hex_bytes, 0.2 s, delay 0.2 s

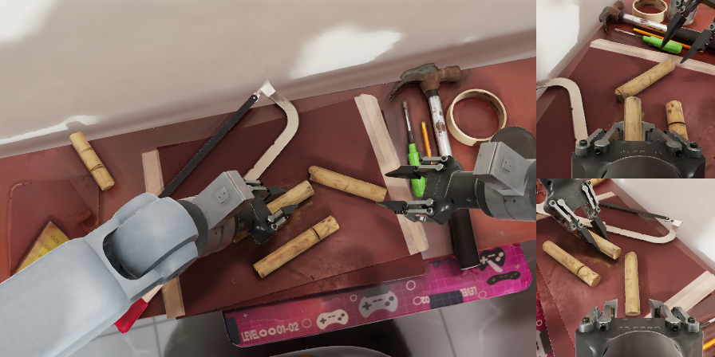R 175 946 264, -61 76 22, 33 0 94, 43. L 31 970 255, 54 76 35, 55 0 -84, 23. Camera 1002, 0 96 29, 100 0 0

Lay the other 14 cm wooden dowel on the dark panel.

80080080080080080091C7F2810825800800800E1B
